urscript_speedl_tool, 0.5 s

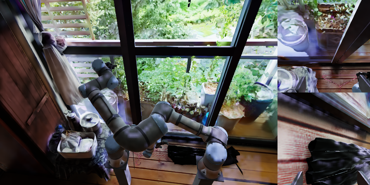R 157 1572 904, 68 72 14, 73 -69 -1, 88. L -256 793 981, 8 89 45, 99 -2 -14, 88. Camera 1703, -5 67 74, 100 7 0

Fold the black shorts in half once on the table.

speedl(in_tool([-0.003, -0.003, 0.007, 0.00, 0.01, 0.00]), a=5) # right
rq_move(0) # right
speedl(in_tool([0.000, 0.000, 0.000, 0.00, 0.00, 0.00]), a=5) # left
rq_move(0) # left
